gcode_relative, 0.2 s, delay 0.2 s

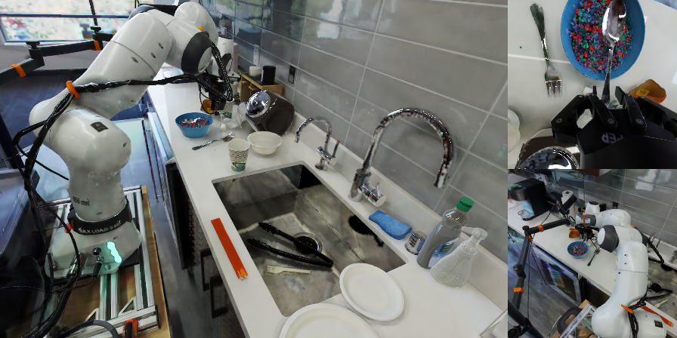R 454 619 270, -9 19 -98, -15 97 20, 45. Camera 124 -603 803, 34 75 -56, 92 -38 6

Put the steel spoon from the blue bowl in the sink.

G91 G1 X-0.1 Y0.2 Z-1.3 A0.1 B-0.1 C0.0 S44.1
